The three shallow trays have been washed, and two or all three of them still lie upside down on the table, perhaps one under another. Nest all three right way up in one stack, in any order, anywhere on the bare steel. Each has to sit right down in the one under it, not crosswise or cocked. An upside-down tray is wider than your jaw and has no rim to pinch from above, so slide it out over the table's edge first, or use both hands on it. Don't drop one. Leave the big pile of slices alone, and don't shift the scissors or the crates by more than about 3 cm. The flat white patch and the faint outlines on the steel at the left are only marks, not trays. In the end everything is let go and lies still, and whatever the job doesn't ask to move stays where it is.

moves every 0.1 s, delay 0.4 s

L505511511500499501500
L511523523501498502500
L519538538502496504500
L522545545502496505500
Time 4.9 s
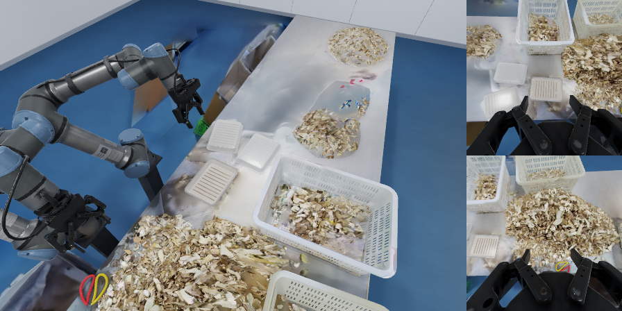C551 R407676314542588480456501410088 L466678438542588479457499410088

L524551551502495505500
L525552552502495505500
L525552552502495505500
L525551552502495505500
L524551551502495505500
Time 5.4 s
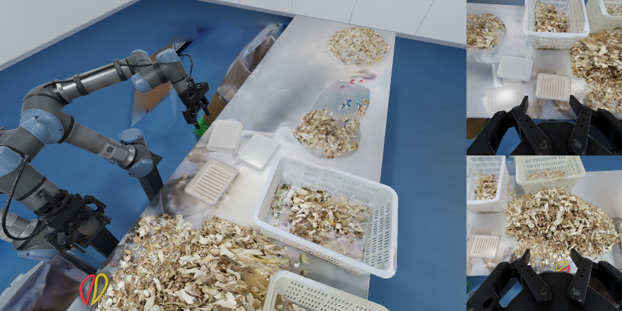C551 R407676314542588480456501410088 L472691451539591483461499408088

L524552551502495505500
L524552551502495506500
L524552552502495505500
L525551552502495505500
L525551552502495505500
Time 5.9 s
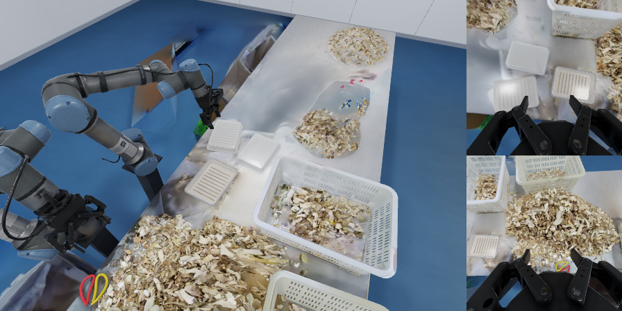C551 R407676314542588480456501410088 L482715475533594488469499405088

L524550550502495506500
L523549549502495505500
L520540541502496504500
L516532534501497503500
L509517518
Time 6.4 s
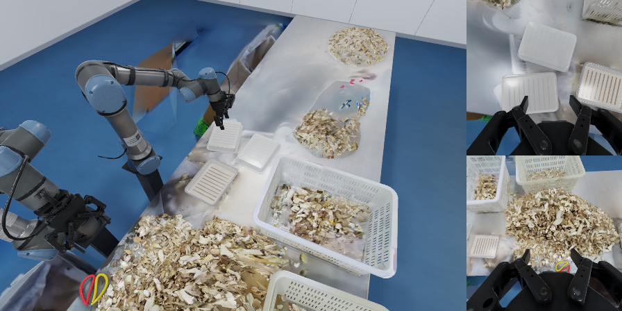C551 R407676314542588480456501410088 L493738499525597493477499403088

L503507509
hold
hold
hold
L513507495
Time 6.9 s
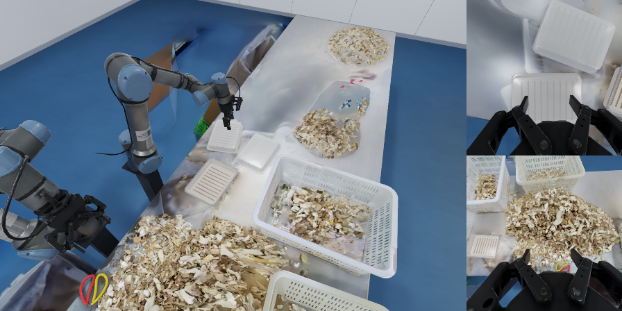C551 R407676314542588480456501410088 L499753514520598496481499402088

L526514489501500501500
L541523483501500502500
L544526481501500503500
L537530484
L526532488
L512534495
L507534497
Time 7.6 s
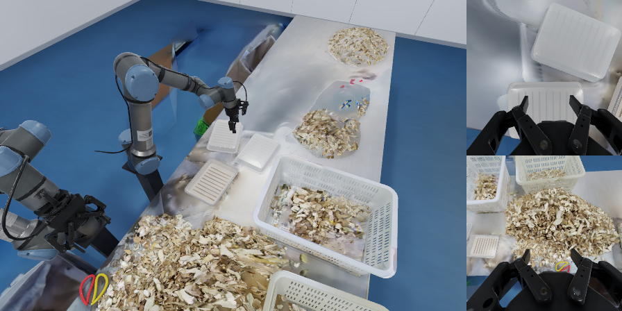C551 R407676314542588480456501410088 L509758510519598496482500402088

L497528500
L492523501
L484512503
L481506504
L471500504500503501500
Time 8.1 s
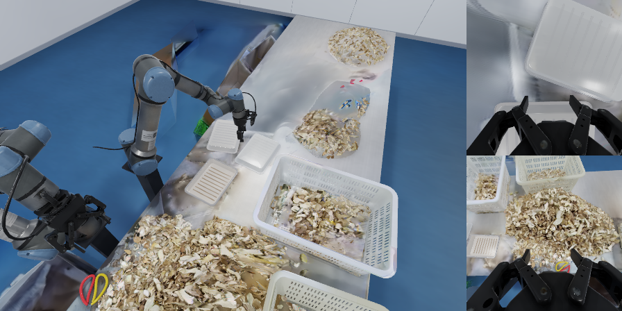C551 R407676314542588480456501410088 L518772507518598497482500402088

L464499505500505500500
L457499506500506500500
L457500507500506499500
L460500508500506500500
L462500508500505500500
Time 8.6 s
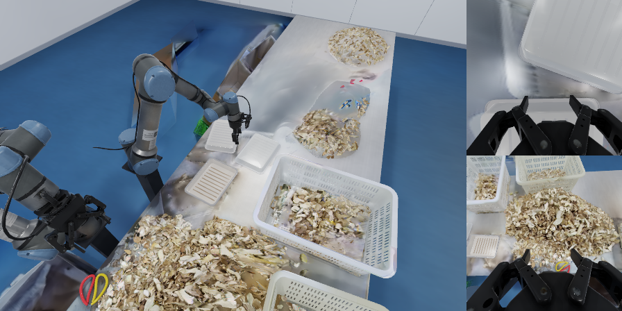C551 R407676314542588480456501410088 L509777508517599496480500402088

L478499505
L490499502
hold
hold
hold
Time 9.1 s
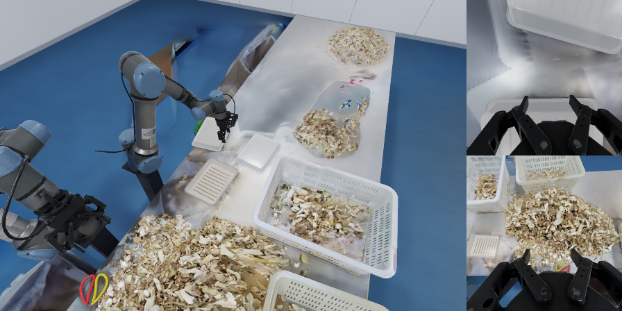C551 R407676314542588480456501410088 L491777510516599495471500404088

L502483499
L504466498
L498448501498496497500
L489445504495491495500
L467456515489478489500
L450471522483469485500
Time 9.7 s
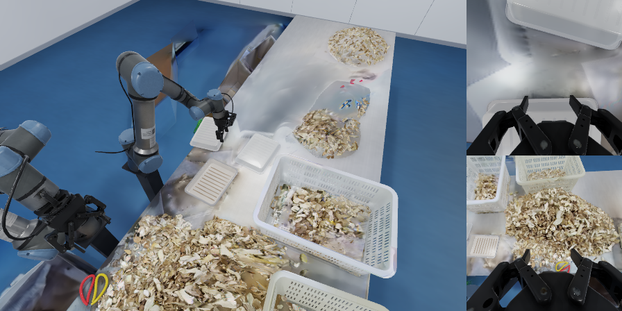C551 R407676314542588480456501410088 L490774511516599495471499404088

L441485526477466482500
L444488525475469480500
L449495523472473478500
L451498522471475477500
L457502520469479476460
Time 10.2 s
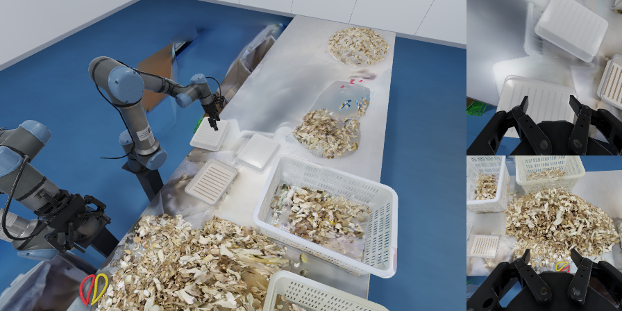C551 R407676314542588480456501410088 L477755515533593487498487401088

L459504519468481475460
L466510516466486473460
L469514514466489472464
L475520511466493472481
L477523509466495472488
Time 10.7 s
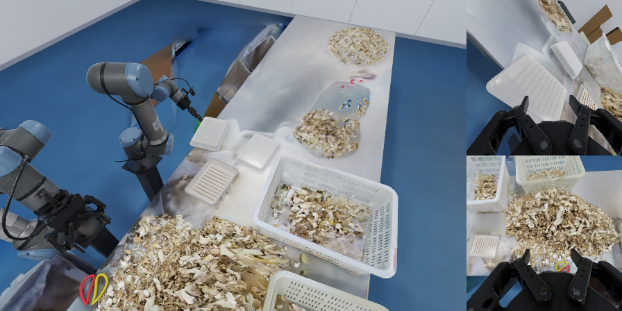C551 R407676314542588480456501410088 L454753524572564472522441422077

L482527507466499471500
L484529505466500470500
L487531503467502469500
L487531503467502469500
L494530501470503466500
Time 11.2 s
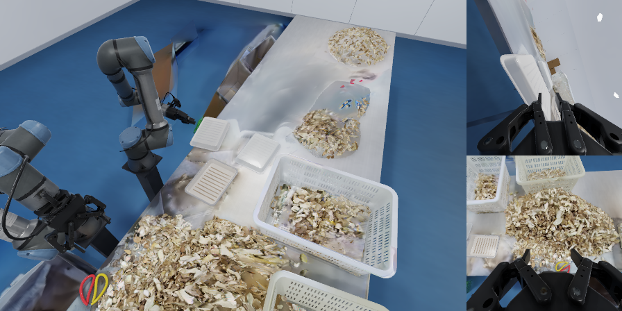C551 R407676314542588480456501410088 L442761529593507464494406466033

L500527499473503464500
L511523495479502461500
L517520493482501460500
L520516491486500464500
L517514493489500470500
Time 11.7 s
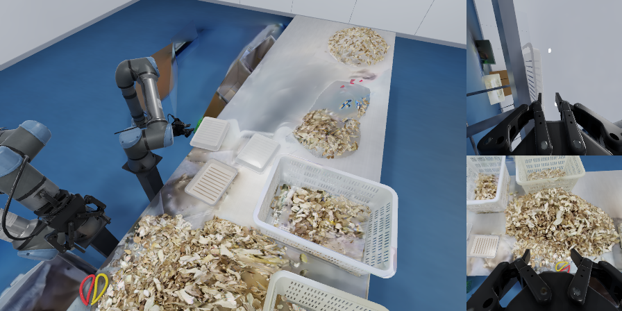C551 R407676314542588480456501410088 L436774531579444473445417512033

L509507496494500484500
L504504498498500493500
hold
hold
hold
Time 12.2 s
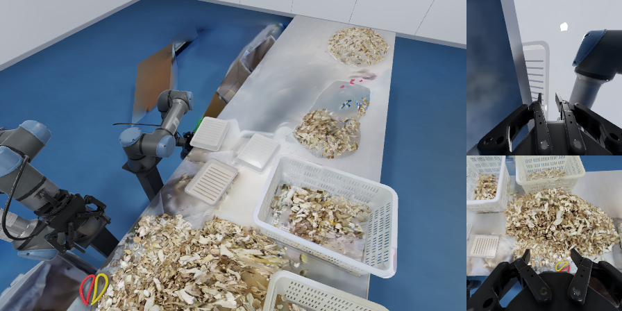C551 R407676314542588480456501410088 L443782529536407489411463527033

hold
L501492496
L503483494499499500500
L504480494
L504484497
L504488499501500500468
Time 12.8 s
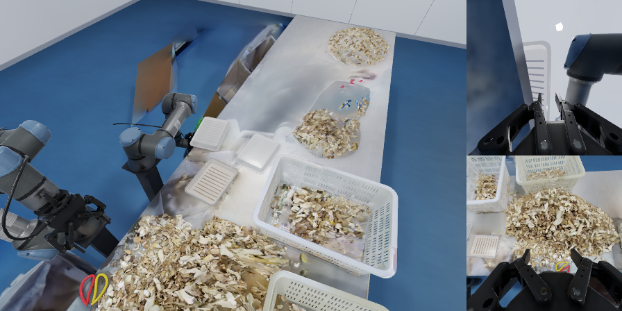C551 R407676314542588480456501410088 L444782528533406490410466527033

L504488499500500500468
L503492500500500500470
L502496500500500500487
L500499501501500500491
L500499501500500500491
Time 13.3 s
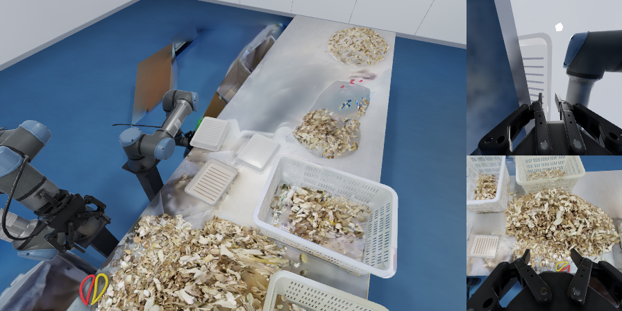C551 R407676314542588480456501410088 L445775526533406490410466527022

L500499501500500500491
L495483503
L490467504
L485451504502499500491
L484447504503499500491
L490447497513496499491
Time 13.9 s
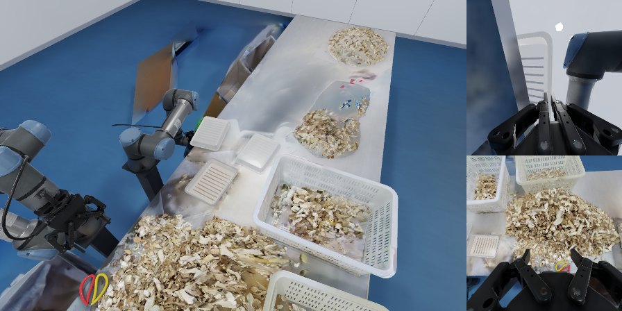C551 R407676314542588480456501410088 L446773526533406491410466527010

L497450490523494498491
L506461483533492498491
L510469481535492498491
L513475479536491498491
L513475479536491497491
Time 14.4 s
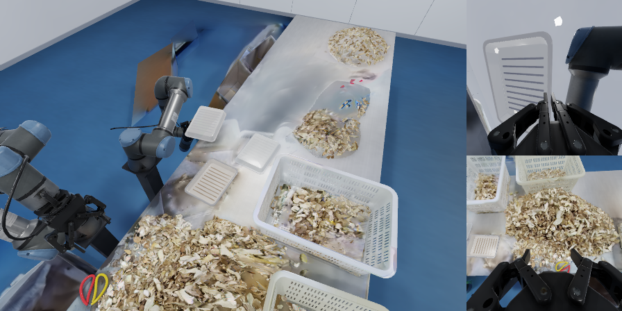C551 R407676314542588480456501410088 L441752527533407483409464521010

L513475479536491497491
L513475480536491497491
L512476480536491497491
L512477480537491497491
L511480478537492496491
